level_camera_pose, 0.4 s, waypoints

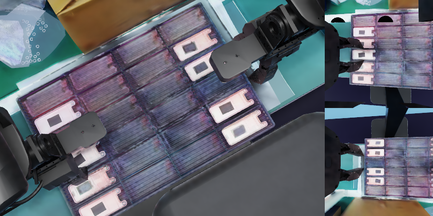R 180 653 199, 0 100 0, -48 0 88, 49. L -190 710 -3, -1 100 1, 49 1 -87, 43. Camera 755, 0 99 16, 100 0 0
R545663300500600500452500588049 L453677249499600501549501413043

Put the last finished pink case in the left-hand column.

L451679247500600501549501413032
